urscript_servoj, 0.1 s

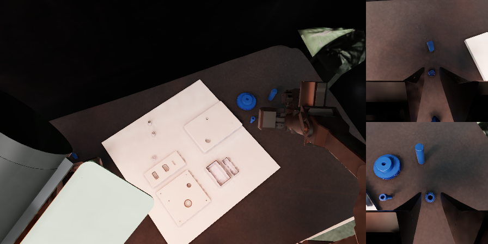R joints -24 98 54 -14 0 0, 367 -411 49, 48 -21 -85, -40 -92 0, 32. L joints -4 106 62 -15 0 0, 434 216 44, 52 -4 -86, -7 -100 1, 25. Camera 151 -6 778, 39 -14 -91, -36 -93 -1
servoj([-0.4114, 1.7129, 0.9411, -0.2421, 0.0007, 0.0016]) # right
rq_move(161) # right
servoj([-0.0767, 1.8498, 1.0878, -0.2620, -0.0018, -0.0074]) # left
rq_move(182) # left

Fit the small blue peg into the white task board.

servoj([-0.0971, 1.9432, 1.2552, -0.3824, -0.0609, -0.1476]) # left
rq_move(181) # left
